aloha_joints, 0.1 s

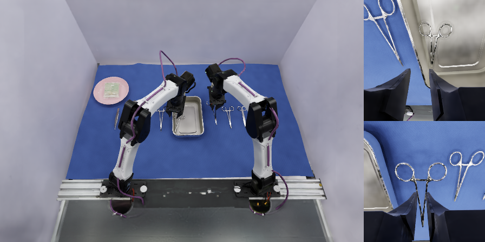R joints 24 123 107 -61 7 21, 402 -133 75, 23 -1 -97, 3 -100 2, 17. L joints -35 125 111 -70 -9 -25, 350 79 82, 17 7 -98, -17 -98 -10, 32. Camera -176 54 952, 49 -2 -87, 0 -100 2
[-0.607, 2.174, 1.931, -1.216, -0.150, -0.428, 0.38, 0.419, 2.154, 1.869, -1.069, 0.114, 0.372, 0.19]

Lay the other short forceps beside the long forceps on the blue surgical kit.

[-0.621, 2.184, 1.958, -1.239, -0.150, -0.425, 0.38, 0.404, 2.103, 1.881, -1.078, 0.116, 0.366, 0.00]
